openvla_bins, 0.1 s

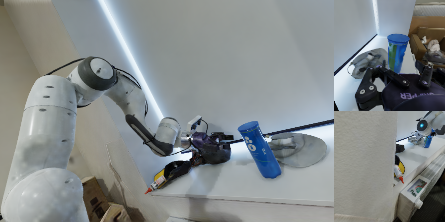R 272 129 673, 85 -5 -52, -49 25 -83, 88. Camera 411, -46 -89 -1

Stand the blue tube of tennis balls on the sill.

139 127 122 129 131 127 255
